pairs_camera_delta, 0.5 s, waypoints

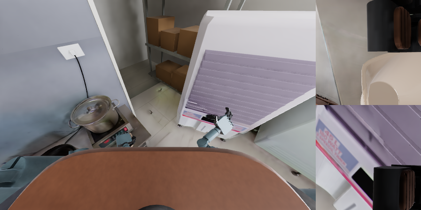R 465 91 726, -19 -6 98, -97 13 -18, 144, tips -79 -43 124, -125 -204 92, -101 -217 86, -14 -81 62, 5 -92 53. L -278 338 795, -10 87 49, -78 -37 50, 81, tips -68 64 112, -94 164 114, -66 167 113, -12 82 61, 8 92 53. Base. Camera 929, -1 -64 -77

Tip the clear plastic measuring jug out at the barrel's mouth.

R: position x=+0 y=+0 z=+0 rotation rx=+0.1 ry=+0.2 rz=-0.2 grip=+1 index index_x=+0 index_y=+0 index_z=+0 middle middle_x=+0 middle_y=+0 middle_z=+0 | L: position x=+4 y=-3 z=-9 rotation rx=-0.1 ry=+0.1 rz=-0.1 grip=+31 thumb thumb_x=-9 thumb_y=-5 thumb_z=+4 index index_x=-7 index_y=+13 index_z=-4 middle middle_x=-11 middle_y=+24 middle_z=-7 ring ring_x=+0 ring_y=+0 ring_z=+0 little little_x=+0 little_y=+0 little_z=-1 | base forward=+0 left=+0 turn_left=+0.0
